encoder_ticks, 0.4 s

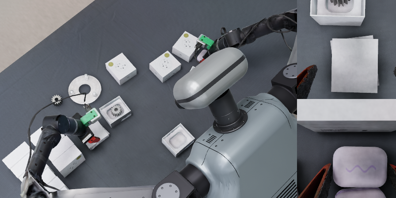R joints 8 113 -56 -53 -57 60, 393 -352 18, 41 8 -91, 21 -98 1, 62. L joints -24 130 -80 -5 61 49, 433 236 74, -4 -43 -90, -100 8 0, 91. Camera -81 399 1390, 32 -28 -90, -66 -75 0
2136,3331,1410,1441,1397,2726,62,1772,3533,1136,1995,2737,2611,91

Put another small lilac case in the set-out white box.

2175,3313,1445,1478,1370,2719,20,1772,3533,1136,1995,2737,2611,92
